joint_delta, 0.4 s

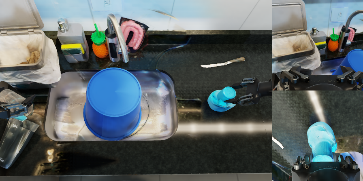R joints -84 -30 31 85 -111 0 65, 463 -379 269, 20 54 -82, -94 34 0, 54. L joints 39 69 6 -131 -132 3 23, 418 332 418, 77 -22 -60, -25 -97 3, 103. Camera 153 -15 1019, 40 -1 -92, -1 -100 1

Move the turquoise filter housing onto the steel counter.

R471508501494493481482460
